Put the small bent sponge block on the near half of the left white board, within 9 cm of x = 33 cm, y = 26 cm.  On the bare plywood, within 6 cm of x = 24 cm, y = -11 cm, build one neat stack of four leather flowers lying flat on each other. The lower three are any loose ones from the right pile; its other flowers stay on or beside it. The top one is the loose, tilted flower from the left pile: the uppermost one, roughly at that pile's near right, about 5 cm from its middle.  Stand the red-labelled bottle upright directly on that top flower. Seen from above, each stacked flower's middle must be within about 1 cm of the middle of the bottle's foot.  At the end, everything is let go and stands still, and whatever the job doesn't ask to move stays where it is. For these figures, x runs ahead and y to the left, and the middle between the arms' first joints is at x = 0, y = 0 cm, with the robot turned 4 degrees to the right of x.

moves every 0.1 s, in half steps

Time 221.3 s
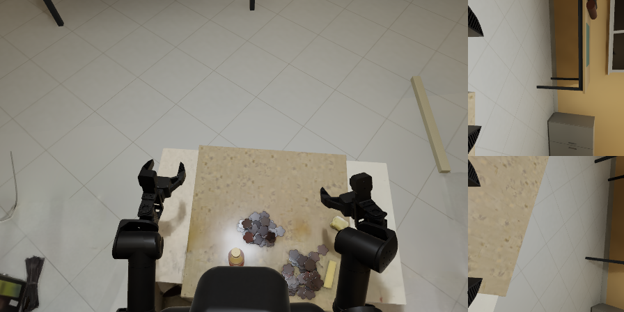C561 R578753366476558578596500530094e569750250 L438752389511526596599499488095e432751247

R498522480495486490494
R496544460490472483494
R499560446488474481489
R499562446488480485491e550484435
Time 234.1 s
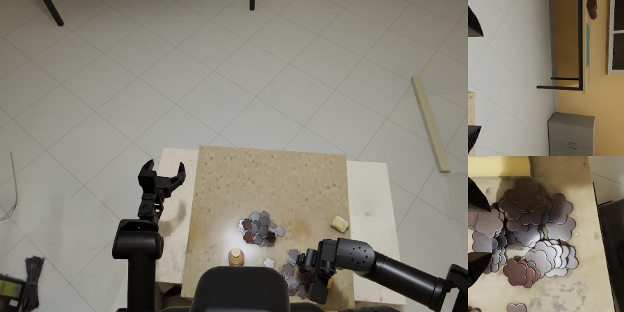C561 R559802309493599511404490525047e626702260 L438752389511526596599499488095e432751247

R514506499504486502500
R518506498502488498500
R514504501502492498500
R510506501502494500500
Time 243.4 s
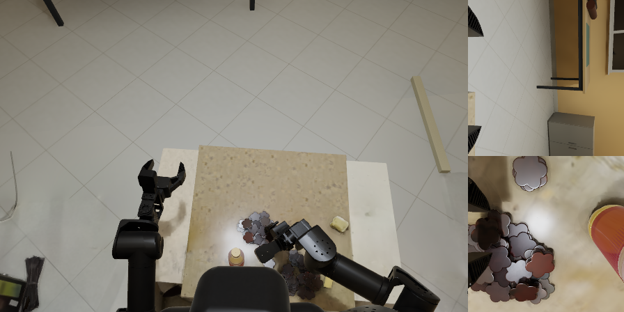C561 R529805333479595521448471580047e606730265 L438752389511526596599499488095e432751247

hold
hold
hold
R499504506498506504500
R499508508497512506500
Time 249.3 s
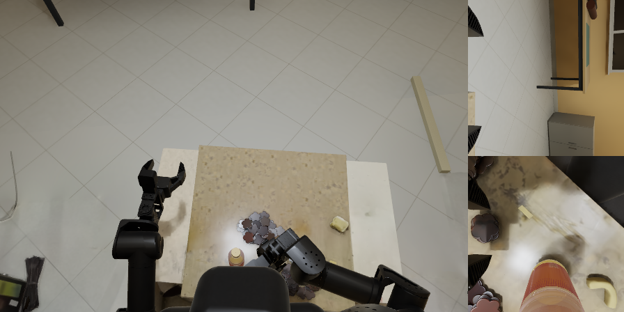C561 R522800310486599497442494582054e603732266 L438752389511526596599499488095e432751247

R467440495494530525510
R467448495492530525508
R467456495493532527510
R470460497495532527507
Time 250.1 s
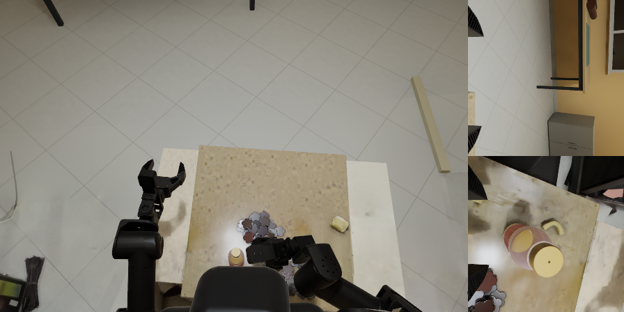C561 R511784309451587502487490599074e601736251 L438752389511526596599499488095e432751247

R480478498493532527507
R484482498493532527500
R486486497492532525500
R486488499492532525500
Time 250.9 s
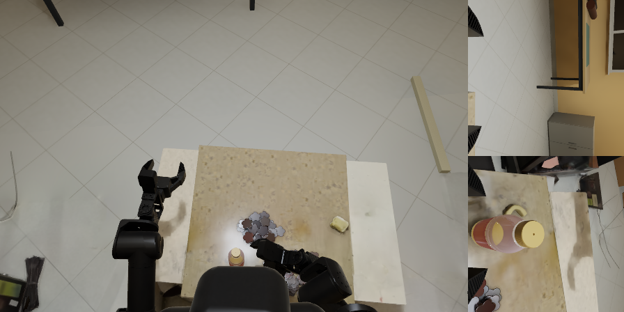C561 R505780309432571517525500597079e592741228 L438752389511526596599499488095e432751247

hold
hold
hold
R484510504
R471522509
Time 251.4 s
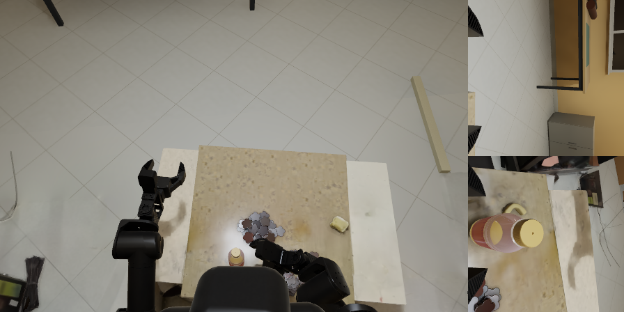C561 R503782309432571518525500597079e590741229 L438752389511526596599499488095e432751247

R467528509
R471528509
R475526509
R477524508
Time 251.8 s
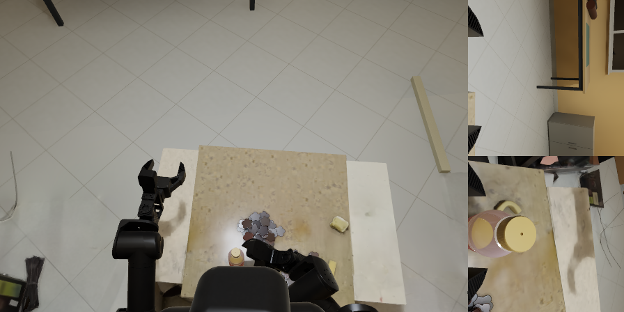C561 R498787311432571518525500597079e586744231 L438752389511526596599499488095e432751247

R479522508
R480520506
R488510503500500500462
R496502502500500500462
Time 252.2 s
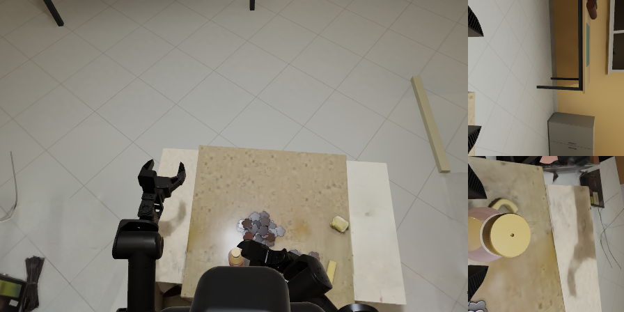C561 R494790311432571518525500597066e584745232 L438752389511526596599499488095e432751247

R500500502500500500467
R500500502500500500485
R500500502500500500489
R500500502500500500489
R500500502500500500489
R500492502
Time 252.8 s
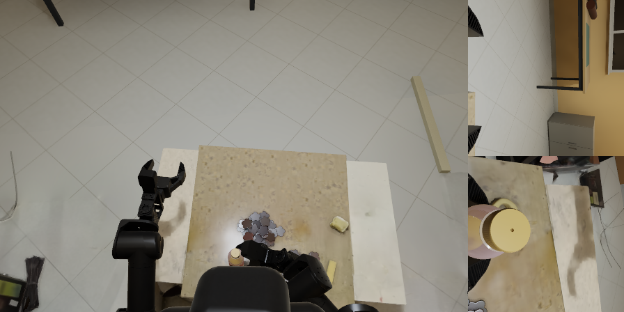C561 R494790312432571518525500597054e584745232 L438752389511526596599499488095e432751247

R502482502
R500462502
R498450500
R496464500
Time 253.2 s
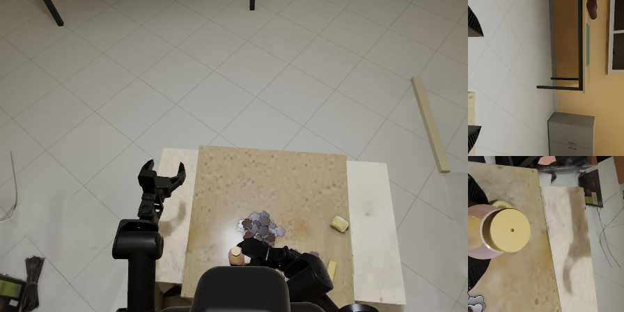C561 R495784312432571518526501597054e584745234 L438752389511526596599499488095e432751247

R496484500
hold
hold
hold
R524498500
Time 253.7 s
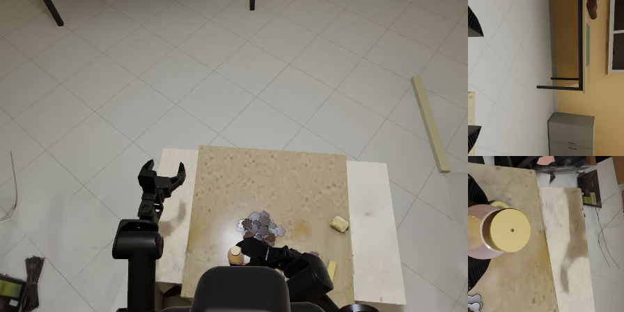C561 R495782312432571517525500597054e585745234 L438752389511526596599499488095e432751247

R546500499
R562504500
R560502498
R558502498
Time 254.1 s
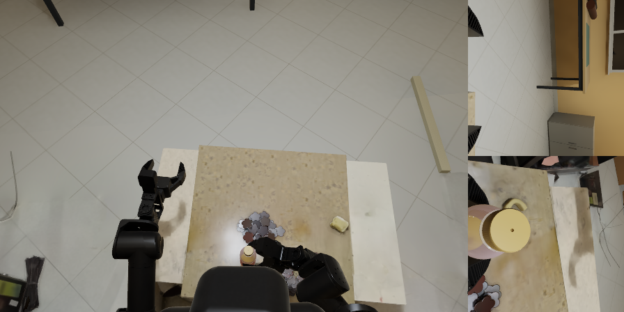C561 R506783312431571518525500597054e591741230 L438752389511526596599499488095e432751247

R552502499
R546504499
R542504500
R538506498
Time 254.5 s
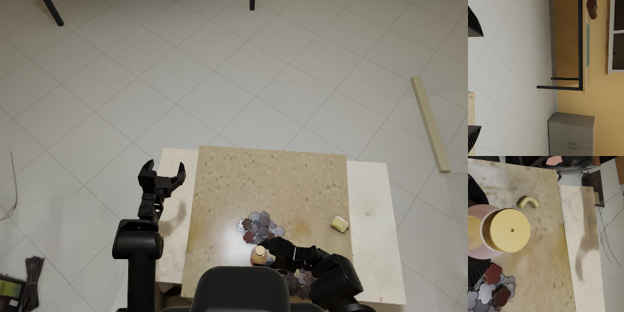C561 R514783312431571518525500597054e595738226 L438752389511526596599499488095e432751247

R536508496
R532508497
R530508497
R518506498
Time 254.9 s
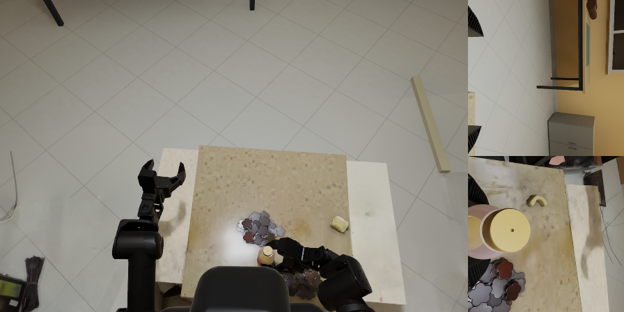C561 R520783312432571518525500597054e597736224 L438752389511526596599499488095e432751247

R516506498
R516506496
R514508497
R512508497
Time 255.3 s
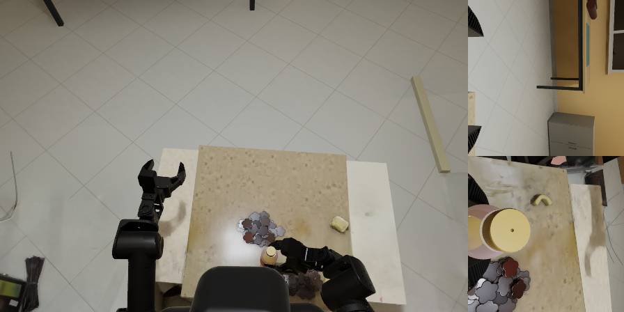C561 R522784312432571518525500597054e598735223 L438752389511526596599499488095e432751247

R512508499
R512508499
R508510497
R506512497
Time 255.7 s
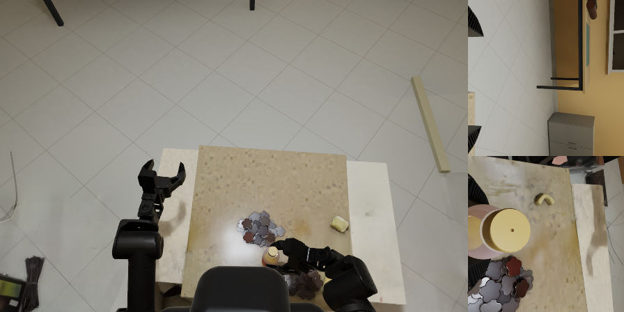C561 R524786312432571518525500597054e598735222 L438752389511526596599499488095e432751247

R506510497
R504506498
hold
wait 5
R500504500
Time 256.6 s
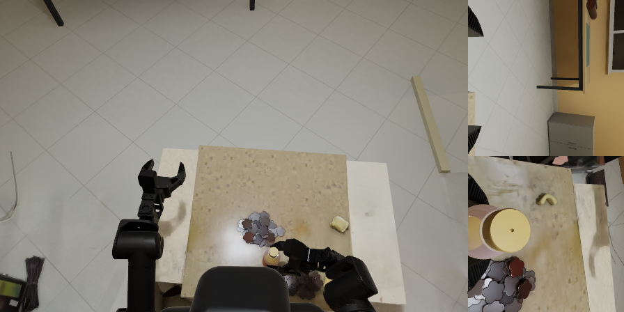C561 R524787311432571518525500597054e598735222 L438752389511526596599499488095e432751247

R500508500
R500508498
R498508498
R498508498
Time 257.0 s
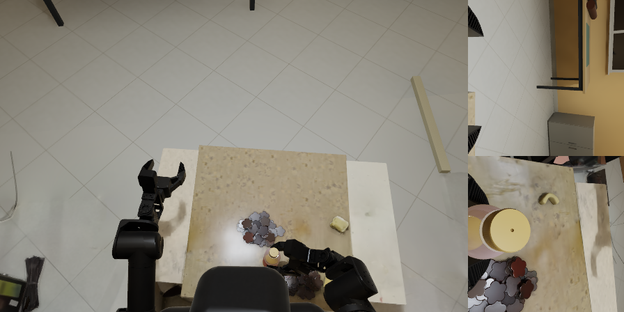C561 R525788311432571518525500597054e598735222 L438752389511526596599499488095e432751247

R498508500
R500500500
hold
hold
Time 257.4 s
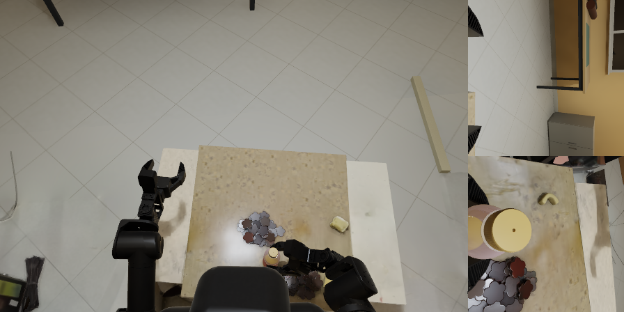C561 R524788311432571518525500597054e598735222 L438752389511526596599499488095e432751247

hold
hold
R500500500500500500531
R500500500500500500531
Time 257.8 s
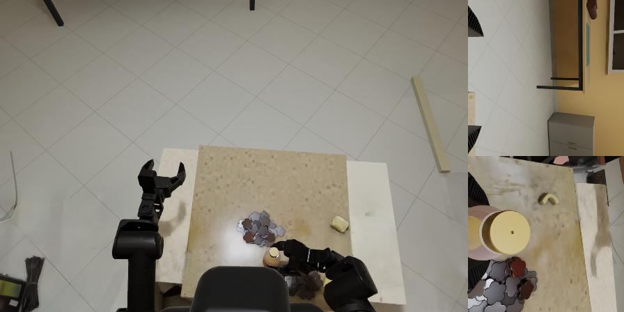C561 R525788311432571518525500597065e598735222 L438752389511526596599499488095e432751247

R500500500500500500526
R500500500500500500511
hold
hold
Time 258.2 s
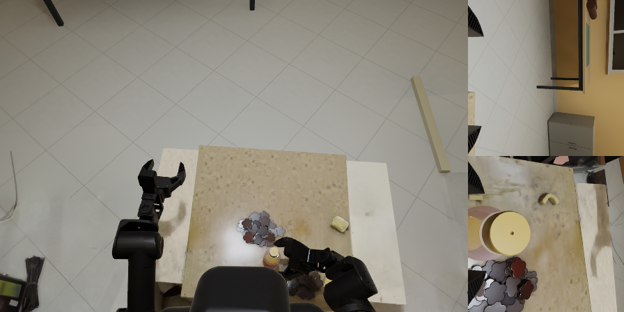C561 R525788311432571518525500597083e598735222 L438752389511526596599499488095e432751247

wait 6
R502470500
R504440500
R504404504502498500500
R506388501502496500500
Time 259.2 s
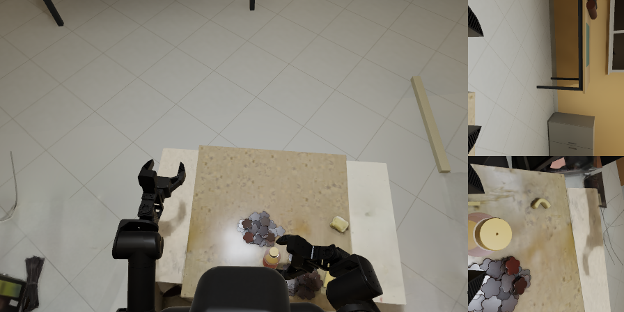C561 R526775311432571516525501597083e600734224 L438752389511526596599499488095e432751247

R503376506508480497500
R501376506510466495500
R471394513509462493500
R439414516509460491500
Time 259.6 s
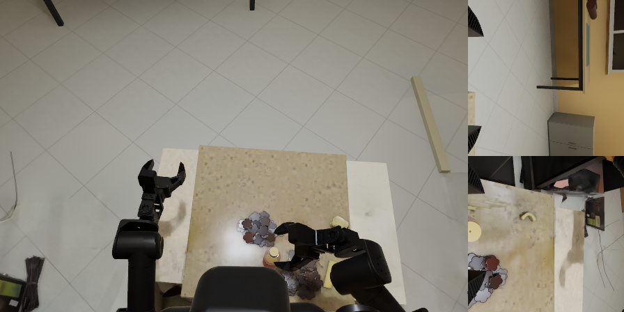C561 R522754311432573503502498600083e606732241 L438752389511526596599499488095e432751247

R421460510507464493500
R425498511508472495500
R428518505504474496500
R450512505502482496500
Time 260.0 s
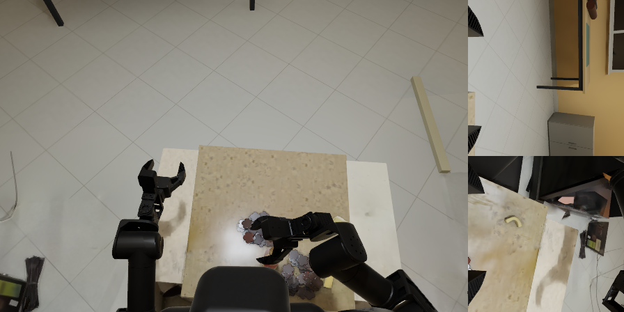C561 R508752313435576493483494598083e603733262 L438752389511526596599499488095e432751247

R452518503502482496500
R444528504504478496500
R434532503504474496500e466498562
R456522502502482496500e478494546
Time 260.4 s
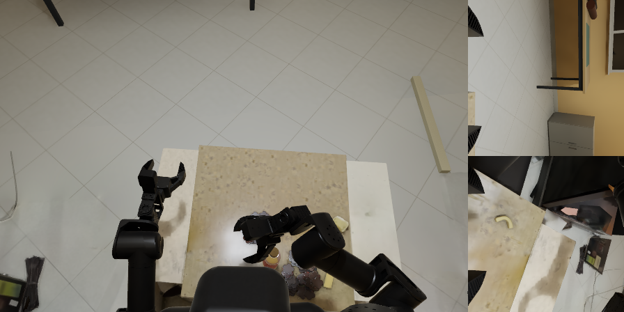C561 R497757314439578486468492595083e597733272 L438752389511526596599499488095e432751247

R464530500502482496500
R457546496504476496500
R451554495503474494500
R461558496503472494500
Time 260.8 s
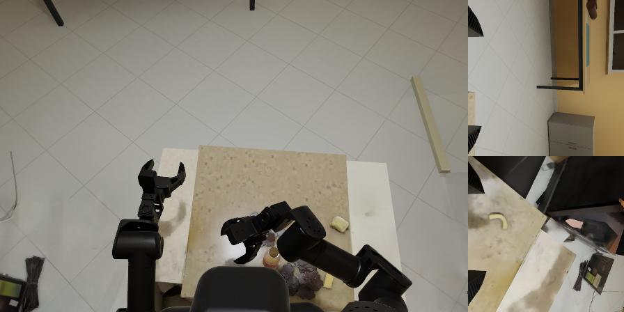C561 R488766313444580478452491587083e591734278 L438752389511526596599499488095e432751247

R467564491503468494500
R481552494501476494500
R485550493503474492493
R485558493505466491493
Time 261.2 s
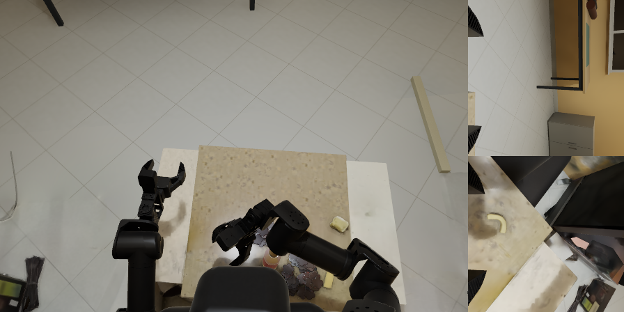C561 R484777311453583469435491575081e585733284 L438752389511526596599499488095e432751247

R485562489505460491492e466484544
R489558491505462491495e464482544
R492550497505462489494
R493546495505460489500
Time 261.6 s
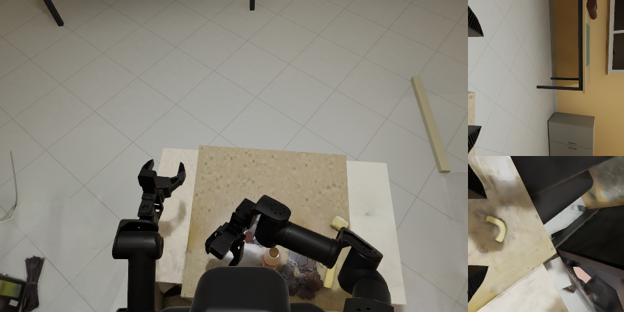C561 R481788309468586460415493553074e577731291 L438752389511526596599499488095e432751247

R494540499507462491494
R496538498505462491500
R496532498505460491495
R498528500505462491500e444466542
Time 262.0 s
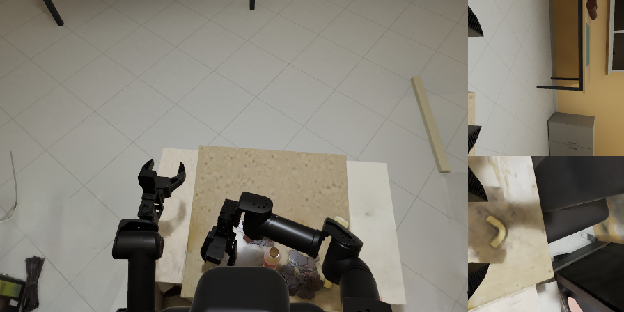C561 R479794307484589457404496527069e566728298 L438752389511526596599499488095e432751247

R500518502503478494500e469468533
R503516506505480493500
R500518500505476493500
R498512500504482496500
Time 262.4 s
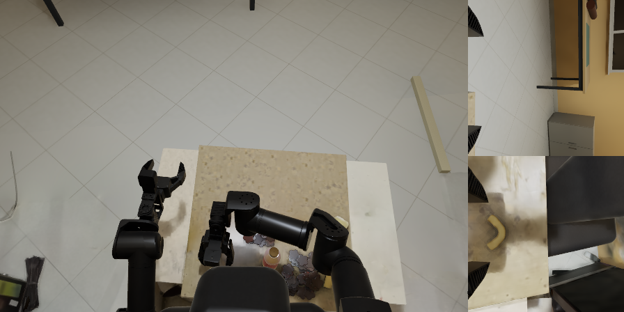C561 R478798307494590458401499511068e559724302 L438752389511526596599499488095e432751247

R502510502502494496500
R502512502e493486513
R498512500e493484513
R500512504
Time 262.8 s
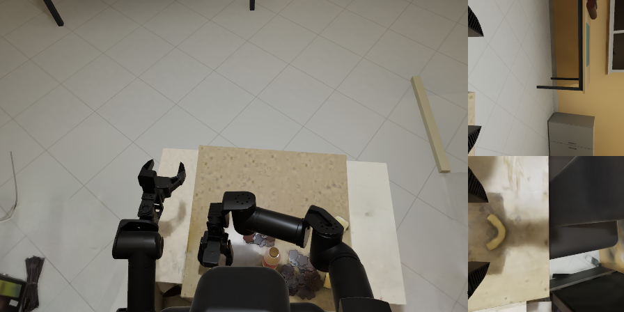C561 R478800307496591458400500509068e556722304 L438752389511526596599499488095e432751247

R500512500
R500508500
R500506500
hold
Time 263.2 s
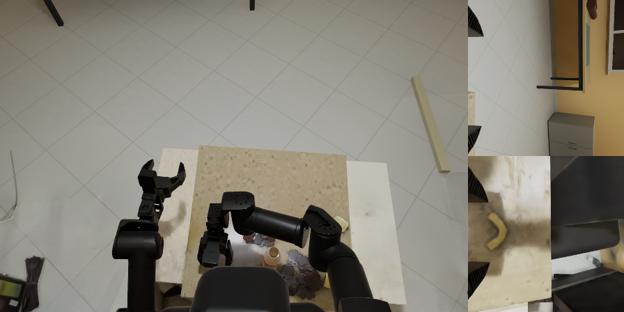C561 R478801307496591458400500509068e555722304 L438752389511526596599499488095e432751247

hold
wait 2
R501512492500502500500
R501522488500506500500
R501526486498508500500
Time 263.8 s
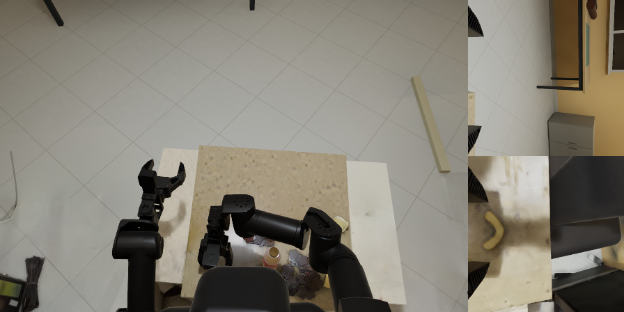C561 R478804306495591458401500512068e556723303 L438752389511526596599499488095e432751247

R501524488498508500500
R501522490
R501520490
R499518492
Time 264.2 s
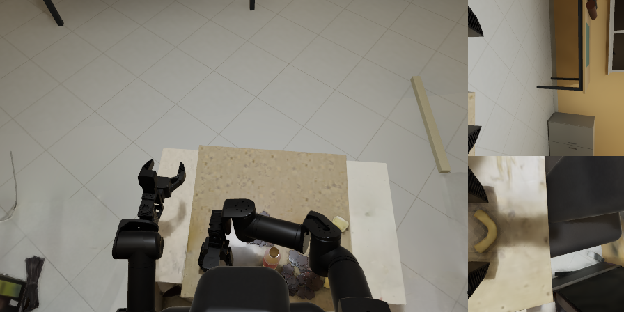C561 R478808304494591458401500515068e556725301 L438752389511526596599499488095e432751247

R499518492
R501510494500500500474
R502504496500500500474
R500500500500500500478
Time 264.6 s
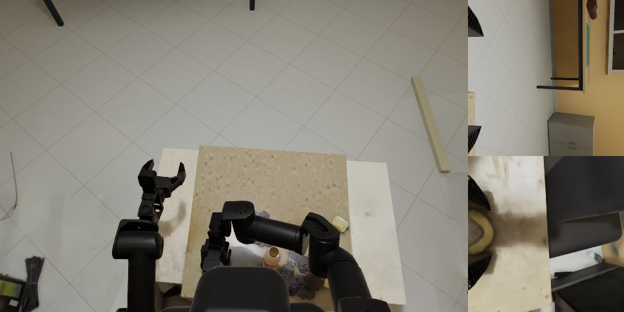C561 R477810303494591458401500515051e556725301 L438752389511526596599499488095e432751247

R500500500500500500490
R500500500500500500491
R500500500500500500492
hold
R500492500
R500484500
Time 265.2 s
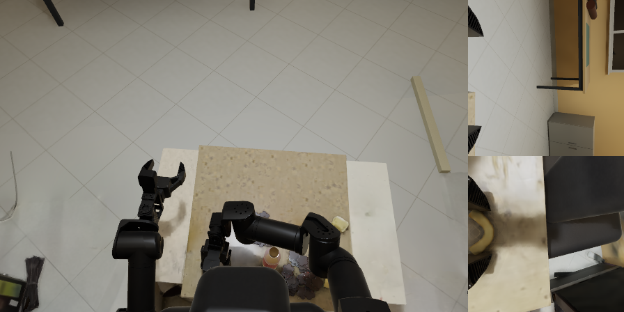C561 R478809302494590458401500514050e556725301 L438752389511526596599499488095e432751247

R500470502
R501458506
R499470506
R498488504
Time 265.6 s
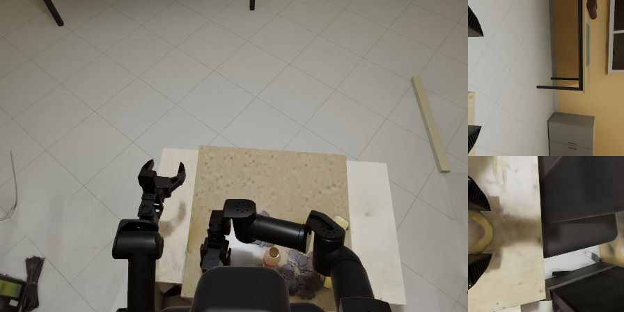C561 R478804302494590458401500514050e558724302 L438752389511526596599499488095e432751247

R500498504
R500500504
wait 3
R473490509498516502490
R445482513496534504490
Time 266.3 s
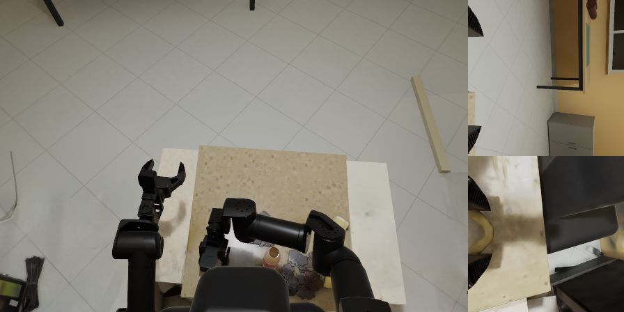C561 R474803304490590458403499523050e558725301 L438752389511526596599499488095e432751247

R429480511496538504490
R428482507494534505490
R446488505496522504490
R450494507496526504490
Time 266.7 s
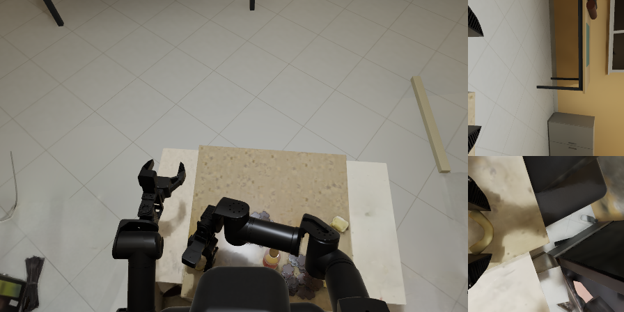C561 R462799307478589460410497544050e553726299 L438752389511526596599499488095e432751247

R443498512494536505490
R438500508494540505490
R442504508494540505490
R450506505493538507490
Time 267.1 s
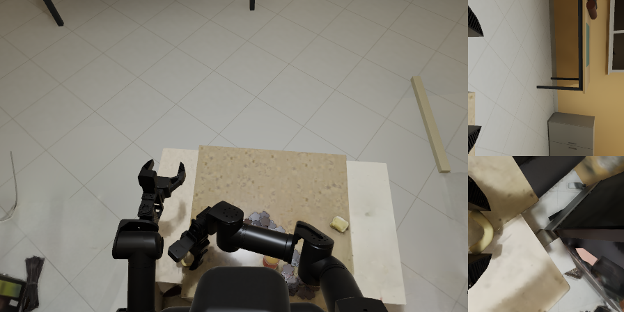C561 R450800310464587465426497567050e549730296 L438752389511526596599499488095e432751247

R456508504493538507490
R462510502494540505490
R464510500494540505490e494518478
R470512497493538507490e496518478
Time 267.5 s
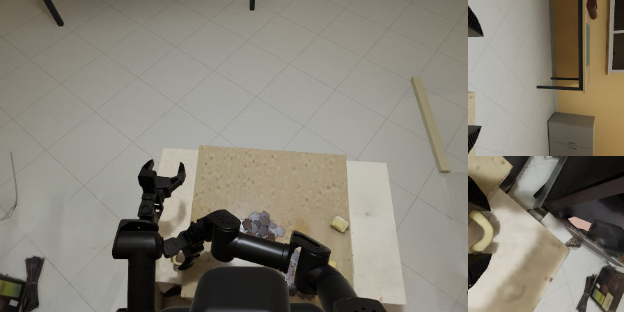C561 R442802312452584475449497586050e548734291 L438752389511526596599499488095e432751247

R478516500494538505490
R487512495496522502490
R489508493496522502490
R488512499496530504490
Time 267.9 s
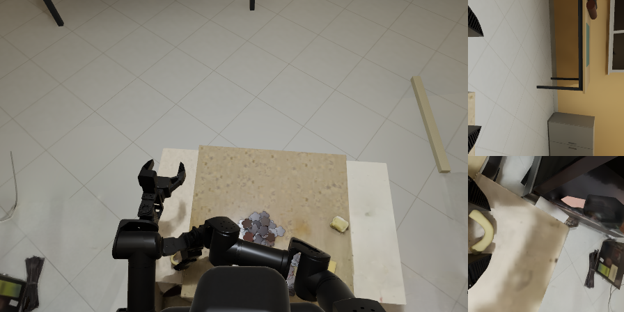C561 R440804313446582484468498595050e547736287 L438752389511526596599499488095e432751247

R491510493494522505490
R495508494496514502490
R496510498498514502490
R496512496498512500490
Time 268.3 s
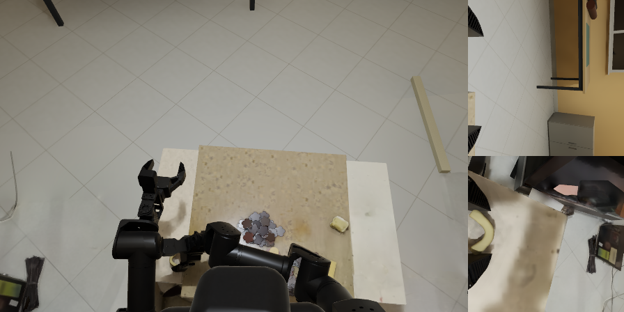C561 R438806313442581489480499598050e548738285 L438752389511526596599499488095e432751247

R497512494498506500517e500498504
R500512500500500500517
R502512500500500500515
R502506502500500498507
